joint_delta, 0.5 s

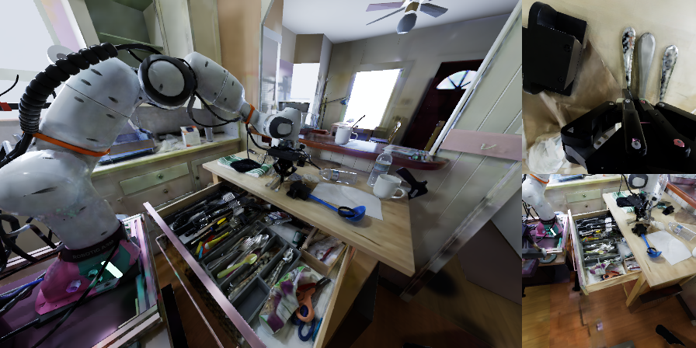R joints 1 41 -12 -81 7 117 -34, 699 -102 24, -7 -1 -100, -37 93 2, 5. Camera 162 -539 405, 59 67 -46, 76 -65 3

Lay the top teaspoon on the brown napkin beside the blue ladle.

R505507493509495497524495
